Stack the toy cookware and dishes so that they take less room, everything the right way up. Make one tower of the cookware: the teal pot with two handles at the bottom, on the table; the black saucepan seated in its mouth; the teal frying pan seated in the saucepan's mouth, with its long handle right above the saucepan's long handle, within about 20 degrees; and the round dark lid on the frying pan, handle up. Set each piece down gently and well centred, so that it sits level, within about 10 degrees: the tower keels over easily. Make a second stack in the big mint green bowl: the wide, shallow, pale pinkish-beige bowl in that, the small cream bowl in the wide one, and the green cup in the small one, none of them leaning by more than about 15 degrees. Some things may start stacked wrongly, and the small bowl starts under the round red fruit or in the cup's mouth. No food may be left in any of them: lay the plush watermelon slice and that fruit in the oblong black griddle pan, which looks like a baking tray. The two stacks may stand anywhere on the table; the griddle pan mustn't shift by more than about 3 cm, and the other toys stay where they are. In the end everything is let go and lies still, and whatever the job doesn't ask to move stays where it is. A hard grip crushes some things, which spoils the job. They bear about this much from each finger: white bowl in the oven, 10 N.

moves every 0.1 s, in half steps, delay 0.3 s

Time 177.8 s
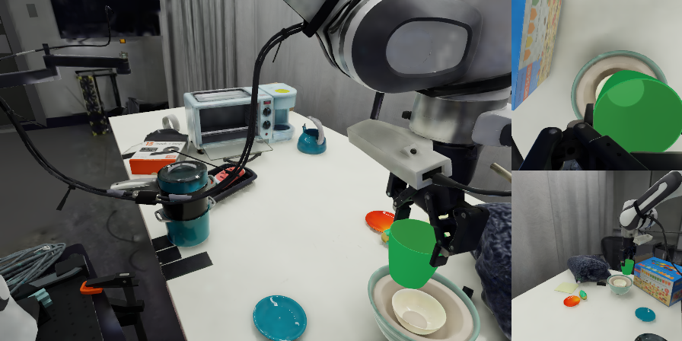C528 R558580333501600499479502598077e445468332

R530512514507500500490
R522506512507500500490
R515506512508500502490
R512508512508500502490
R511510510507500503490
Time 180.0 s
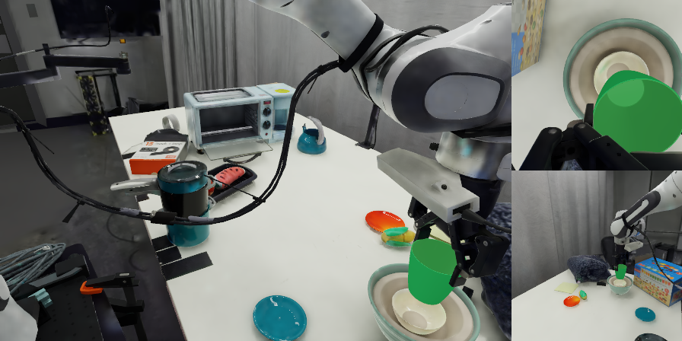C528 R568590335499600500481500598077e457479334

R506548501500500493490
R508542502500500493490
R507538503500500493490
R507534503
R506526501
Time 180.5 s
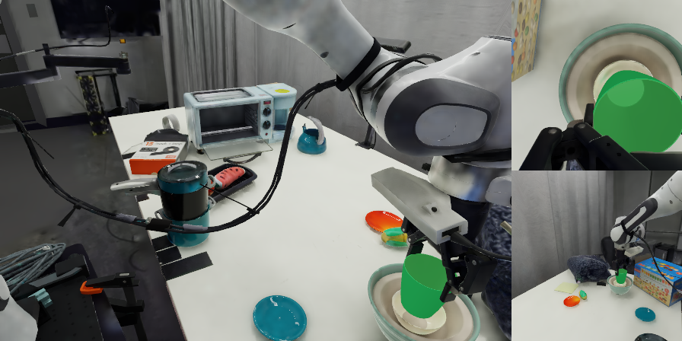C528 R566598334498600500481500598077e459482334

R507524500
R507526500
R507522500
R506524501
R507524503
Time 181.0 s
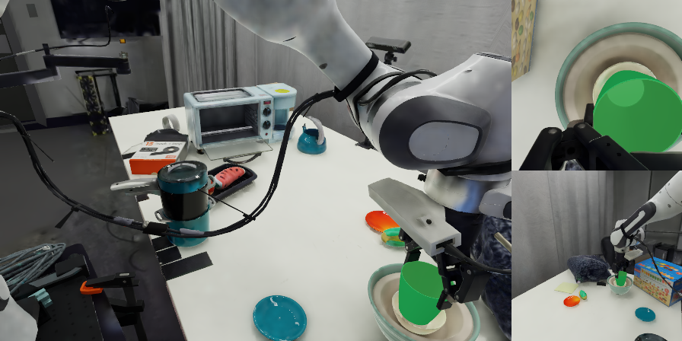C528 R566602335499600500481500598077e460483335

R507522503
R507518503
R507514500
R507510500
R507510500
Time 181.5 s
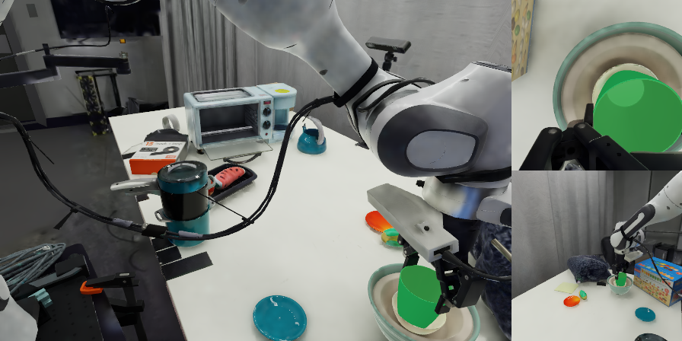C528 R566604335499600500481500598077e461484335

R504510502
R501508502499500498514
R500504500500500500511
R500500500500500500511
R500498500500500500505
